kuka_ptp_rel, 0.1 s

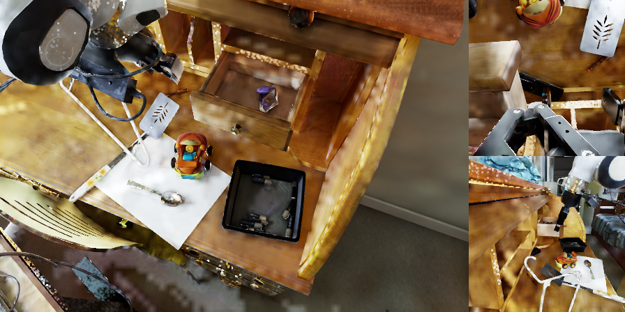R joints -32 5 37 -132 -10 158 1, 606 58 241, 36 2 -93, -20 98 -6, 54. Camera 373 -328 700, 35 30 -89, 64 -76 -1

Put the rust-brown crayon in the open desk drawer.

PTP_REL {A1 -0.04, A2 1.15, A3 0.26, A4 -0.15, A5 0.15, A6 1.06, A7 -0.75}
GRIP(53.5)
